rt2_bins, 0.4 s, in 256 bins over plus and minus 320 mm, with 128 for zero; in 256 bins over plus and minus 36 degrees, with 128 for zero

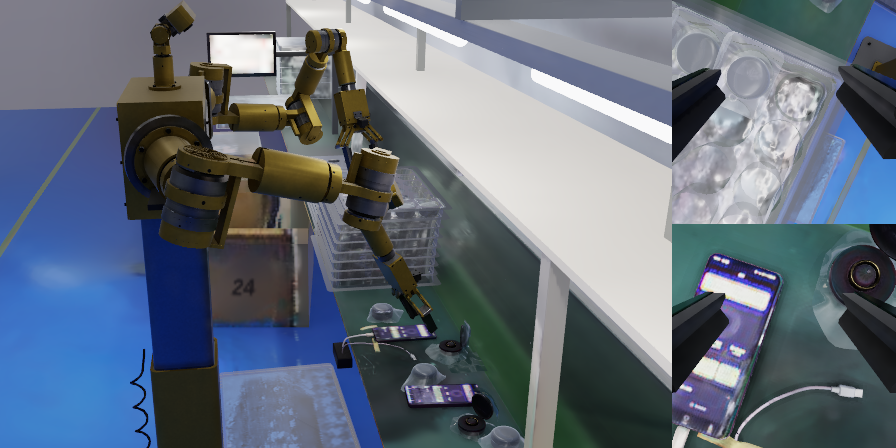R 540 -60 57, 46 14 -88, 31 -95 1, 72. L 463 366 335, 15 -34 -93, -90 -43 1, 75. Camera 83 -1766 958, 13 93 -34, 99 -14 0

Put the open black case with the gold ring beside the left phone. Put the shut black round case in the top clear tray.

0 137 110 127 131 123 81 50 128 128 128 128 128 128 46
